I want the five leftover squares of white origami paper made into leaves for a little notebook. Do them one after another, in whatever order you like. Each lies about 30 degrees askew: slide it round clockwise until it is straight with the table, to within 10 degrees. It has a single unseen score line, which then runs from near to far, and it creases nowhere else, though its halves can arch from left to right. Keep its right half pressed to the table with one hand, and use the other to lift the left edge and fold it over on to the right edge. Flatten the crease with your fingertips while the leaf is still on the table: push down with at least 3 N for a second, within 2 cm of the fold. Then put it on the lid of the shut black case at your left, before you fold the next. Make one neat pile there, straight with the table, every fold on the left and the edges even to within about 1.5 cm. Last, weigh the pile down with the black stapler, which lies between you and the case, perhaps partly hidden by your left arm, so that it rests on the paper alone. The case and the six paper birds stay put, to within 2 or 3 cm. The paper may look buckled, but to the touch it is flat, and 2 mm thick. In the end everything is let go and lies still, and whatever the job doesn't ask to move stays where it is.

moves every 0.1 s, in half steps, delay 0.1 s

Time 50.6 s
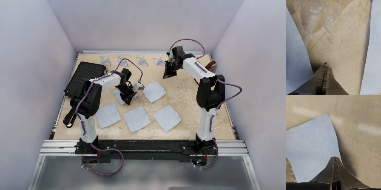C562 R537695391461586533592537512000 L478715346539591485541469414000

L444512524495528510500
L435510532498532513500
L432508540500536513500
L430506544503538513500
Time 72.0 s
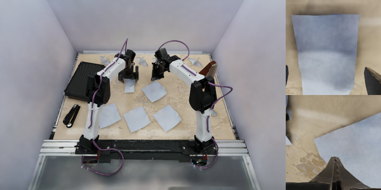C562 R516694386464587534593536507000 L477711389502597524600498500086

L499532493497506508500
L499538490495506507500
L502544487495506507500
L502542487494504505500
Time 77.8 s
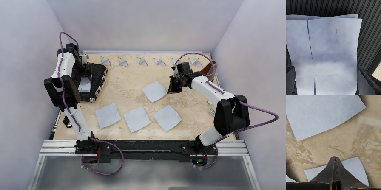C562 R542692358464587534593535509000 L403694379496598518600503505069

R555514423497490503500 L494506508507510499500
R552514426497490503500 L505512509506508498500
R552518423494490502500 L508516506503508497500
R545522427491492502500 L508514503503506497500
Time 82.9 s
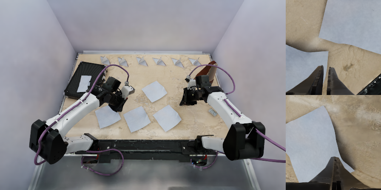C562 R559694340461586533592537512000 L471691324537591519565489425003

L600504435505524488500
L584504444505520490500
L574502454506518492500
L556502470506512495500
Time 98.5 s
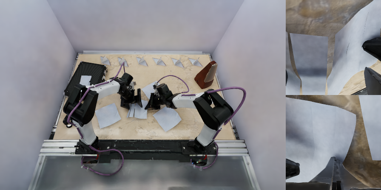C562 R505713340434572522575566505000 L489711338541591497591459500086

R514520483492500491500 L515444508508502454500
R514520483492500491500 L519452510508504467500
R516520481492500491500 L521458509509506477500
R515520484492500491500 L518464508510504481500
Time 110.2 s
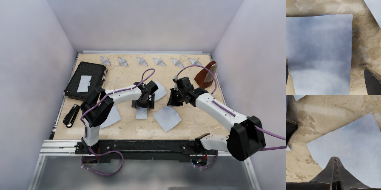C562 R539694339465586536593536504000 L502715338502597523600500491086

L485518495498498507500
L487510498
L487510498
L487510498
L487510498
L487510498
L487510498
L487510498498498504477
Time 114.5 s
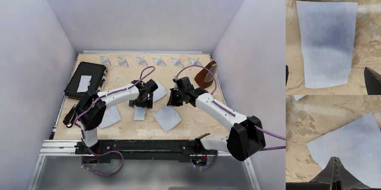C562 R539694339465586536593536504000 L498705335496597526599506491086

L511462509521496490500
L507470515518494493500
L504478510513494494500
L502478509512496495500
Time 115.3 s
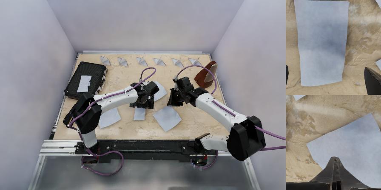C562 R539694339465586536593536504000 L499701335499594534600504492086

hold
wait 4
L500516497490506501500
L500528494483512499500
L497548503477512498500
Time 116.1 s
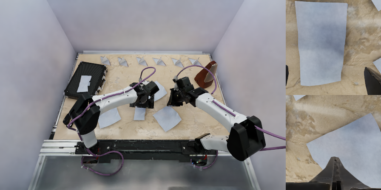C562 R539694339465586536593536504000 L500700335500594535600503492086

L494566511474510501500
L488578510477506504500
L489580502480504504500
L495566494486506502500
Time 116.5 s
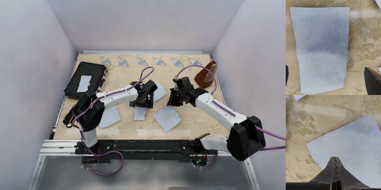C562 R539694339465586536593536504000 L498707337500596528599503490086

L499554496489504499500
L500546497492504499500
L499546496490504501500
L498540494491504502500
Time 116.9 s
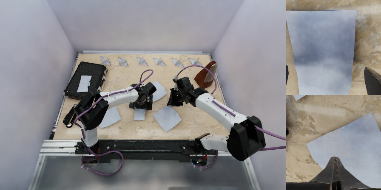C562 R539694339465586536593536504000 L498712336501597526599502489086

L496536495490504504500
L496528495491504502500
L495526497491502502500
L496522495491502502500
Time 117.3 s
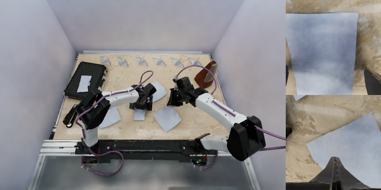C562 R539694339465586536593536504000 L498714336500597526599503489086

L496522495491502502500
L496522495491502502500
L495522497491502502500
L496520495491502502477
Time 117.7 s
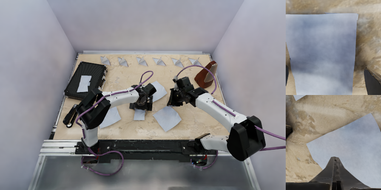C562 R539694339465586536593536504000 L498715336500597525599503489086

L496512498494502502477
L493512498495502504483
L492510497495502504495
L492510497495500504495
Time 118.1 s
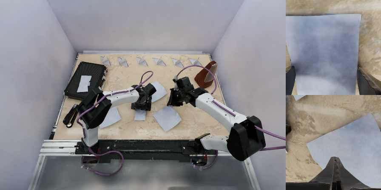C562 R539694339465586536593536504000 L499716335502597524599501488069

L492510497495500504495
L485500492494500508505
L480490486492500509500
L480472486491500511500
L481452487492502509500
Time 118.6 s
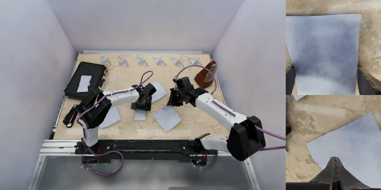C562 R539694339465586536593536504000 L498716335501597523599502487069

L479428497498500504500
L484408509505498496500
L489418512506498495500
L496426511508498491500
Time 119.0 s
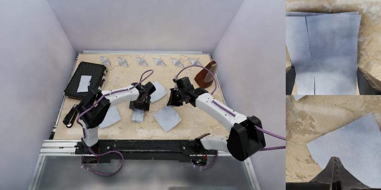C562 R539694339465586536593536504000 L494712334496598518599506487069

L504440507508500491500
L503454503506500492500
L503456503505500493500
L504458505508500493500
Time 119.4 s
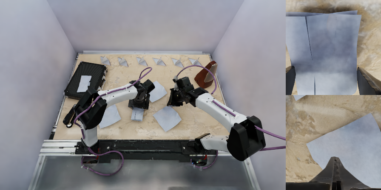C562 R539694339465586536593536504000 L494709335497598519599506487069

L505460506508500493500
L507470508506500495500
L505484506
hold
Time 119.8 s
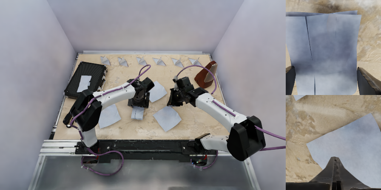C562 R539694339465586536593536504000 L495703335500598522599502487069

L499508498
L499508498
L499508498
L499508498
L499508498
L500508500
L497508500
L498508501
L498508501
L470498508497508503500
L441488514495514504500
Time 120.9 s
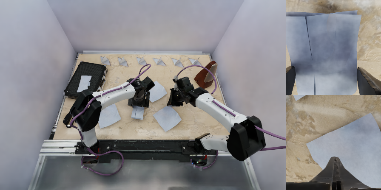C562 R539694339465586536593536504000 L495702335500598522599502487069

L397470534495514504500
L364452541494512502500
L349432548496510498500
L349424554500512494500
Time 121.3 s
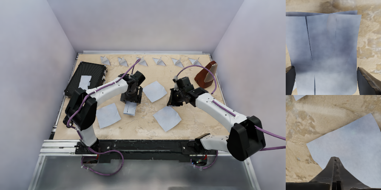C562 R539694339465586536593536504000 L479700343497598520599506486069

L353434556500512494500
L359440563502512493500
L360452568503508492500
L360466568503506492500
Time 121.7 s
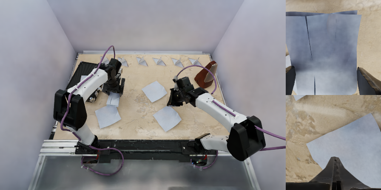C562 R539694339465586536593536504000 L453692354497598520599505489069

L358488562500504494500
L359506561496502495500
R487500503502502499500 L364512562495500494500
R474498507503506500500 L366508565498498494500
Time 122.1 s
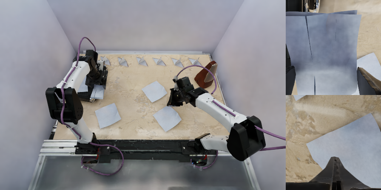C562 R539694339465586536593536504000 L428690365496598520600505495069

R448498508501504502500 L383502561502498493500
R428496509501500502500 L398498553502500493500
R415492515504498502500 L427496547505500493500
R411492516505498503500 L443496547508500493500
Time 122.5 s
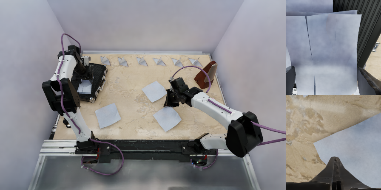C562 R533695337466588533594535505000 L406692375495598520600505501069

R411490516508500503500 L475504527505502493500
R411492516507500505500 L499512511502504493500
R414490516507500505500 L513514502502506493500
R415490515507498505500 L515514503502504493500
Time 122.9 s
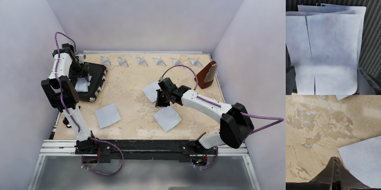C562 R520696337465588531594534508000 L400693379494598521600505503069

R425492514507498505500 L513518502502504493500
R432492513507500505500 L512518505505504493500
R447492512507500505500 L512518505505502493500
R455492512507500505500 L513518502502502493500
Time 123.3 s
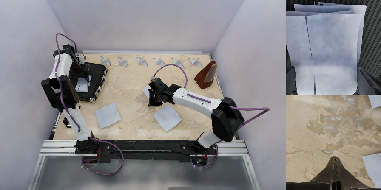C562 R509696338464588530593535511000 L400695378495598519600505502069

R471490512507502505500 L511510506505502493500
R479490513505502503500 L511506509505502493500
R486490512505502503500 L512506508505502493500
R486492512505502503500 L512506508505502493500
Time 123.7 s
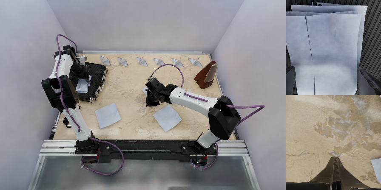C562 R506696338463588531593535512000 L400696378495598519600505502069

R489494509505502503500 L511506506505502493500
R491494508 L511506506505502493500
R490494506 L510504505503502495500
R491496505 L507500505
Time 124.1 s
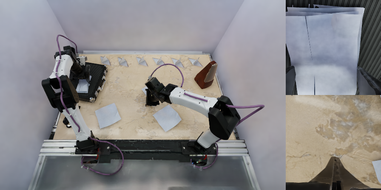C562 R506695339463587532593535511000 L401697378497598520600503502069

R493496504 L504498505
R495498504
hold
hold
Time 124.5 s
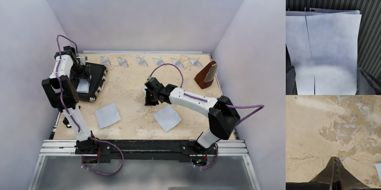C562 R505695339462586533593536512000 L401697379498598521600501501069

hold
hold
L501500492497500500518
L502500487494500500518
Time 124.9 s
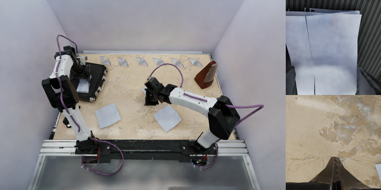C562 R504695339462586533593536512000 L401697379498598521600501501069

L504488483493500498515
L504476478492500499500
L494450505503496503500
L483426538518490508500
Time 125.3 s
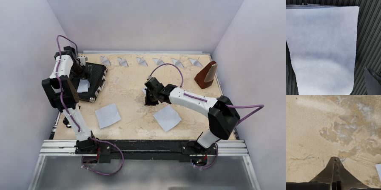C562 R504695340462586533593536512000 L402697377499598519600501501086

L499432508523482512500
L522460455519474513500
L549486392510468512500
L563476380516466515500
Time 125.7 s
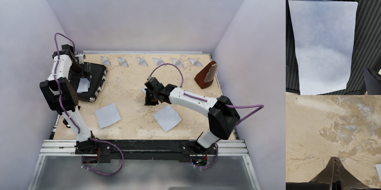C562 R504695340462586533593536512000 L403693374496597523600503507086

L562466394525462520466
L556472399528458521466
L552484395527456522460
L548494390524454522467
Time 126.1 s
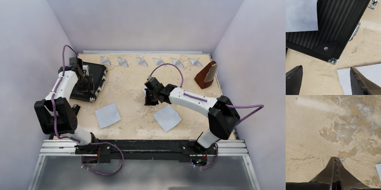C562 R504695340462586533593536512000 L415691352486595527598509520051

L546498394523458520460
L544498401523460520468
L537500418520466517483
L531504423516470515500
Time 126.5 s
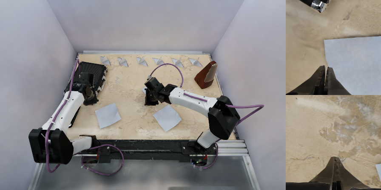C562 R504695340462586533593536512000 L425691336476591533594513532002

L519504439510476512500
L511504451508482512500
L496502471505486512500
L487500482502488511500
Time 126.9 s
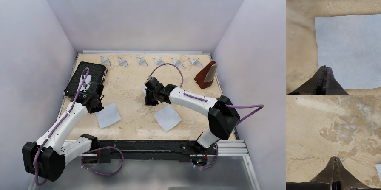C562 R504695340462586533593536512000 L433692327472588538592513538000

L482498489501488510500
L482498492501490510500
L483498493501492510500
L483498493501494510500
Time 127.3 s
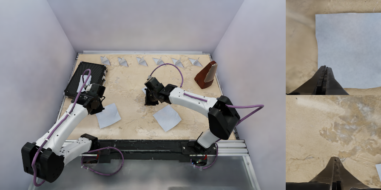C562 R504695340462586533593536512000 L433693326471588538591513540000

L486498493499496508500
L490498495500496506500
L495498497
hold
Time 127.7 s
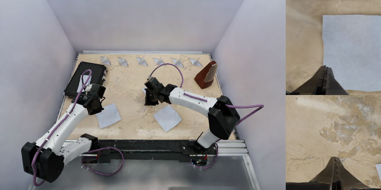C562 R504695340462586533593536512000 L431692325466587537589516542000

hold
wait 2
L494514511494502500500
L486526520490502501500
L464552526477494504500
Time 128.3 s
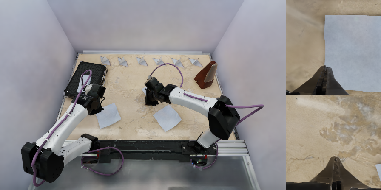C562 R504695340462586533593536512000 L430693325465586536589518543000

L450576527467488505500
L448582526466486503500
L454576524469488501500
L467560529480492499500
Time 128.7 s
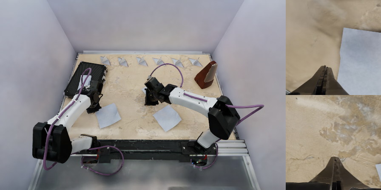C562 R504695340462586533593536512000 L422703326458589516583531546000

L473550536487492498500
L488542535496496495500
L496540530
L502532527505500493500
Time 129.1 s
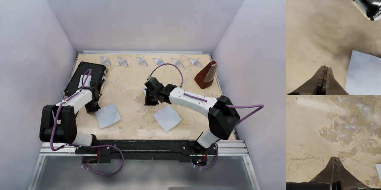C562 R504695340462586533593536512000 L417711327456590504580537547000

L503532516503500495500
L507534505
L510530499496498495500
L517522507498500494500
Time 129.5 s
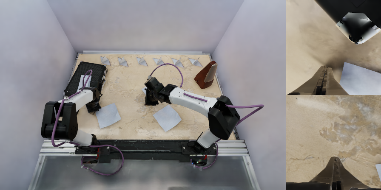C562 R504695340462586533593536512000 L417715329456590505580537547000

L524514516499502496500
L535512525500510494500
L547510536501516492500
L560510546501522489500
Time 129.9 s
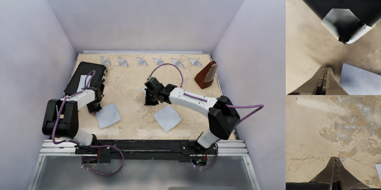C562 R504695340462586533593536512000 L418716329452588505580541544000

L568508552502526487500
L574508552503530485500
L576508551503530485500
L576508551504532486500
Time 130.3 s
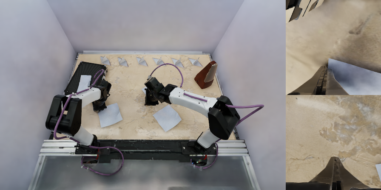C562 R504695340462586533593536512000 L425716333454588510586541531000

L577508550504532486500
L577508547504532486500
L579506546504532486500
L582506543504532486500
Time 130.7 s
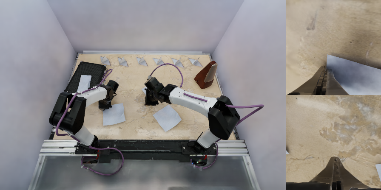C562 R504695339462586533593536512000 L433716336456589516589541519000

L582506540502532487500
L571508534502526487500
L558508527501520489500
L538504520499514490500
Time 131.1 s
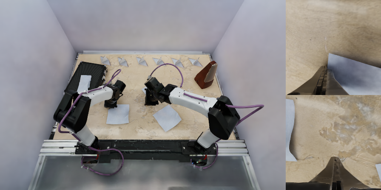C562 R504695339462586533593536512000 L442716339460589522592540504000

L529500515498510491500
L515490508495506491500
L503478503493502492500
R475498498498500510500 L493458504494494484500
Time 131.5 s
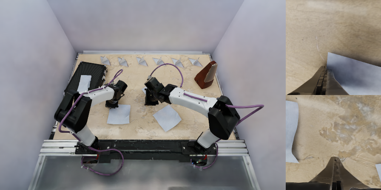C562 R504695339462586533593536512000 L444715340462589523592539500000

R446498496496500522500 L483442504496488474500
R419508488492498531500 L503442492492490454514
R399514484492496536500 L529450478490496440512
R397520478489496536500 L551464464487504430540
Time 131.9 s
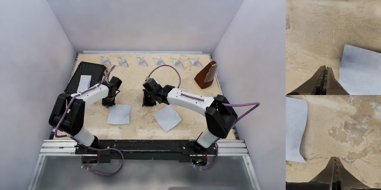C562 R499696338457585530590541511000 L442710339470593520595529506006

R401524477489496533500 L556474454484508427538
R415524478489498530500 L549484453484508432540
R427522483491498526500 L539488453485508439532
R446516486493498522500 L534492463488508452534
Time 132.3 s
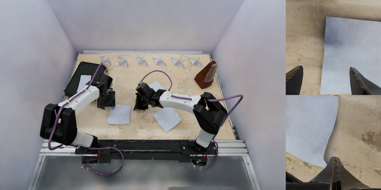C562 R486702334447581524585552511000 L446705334498599515600501507058

R460514490495498515500 L529492472490506461523
R474508494496500511500 L523492483495506473509
R483504496499500508500 L518494490496504480500
R489498499499502508500 L515494493498504486500
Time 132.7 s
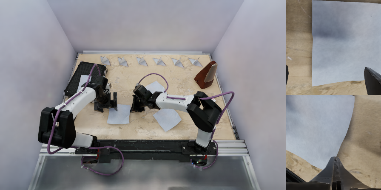C562 R481705332443579520582557510000 L449705330511599511599488507086

R491496502501502507500 L512494495500504487500
R493498501501500507500 L509494495500504487500
R494498500 L507494496499504490500
L506496498499502493500
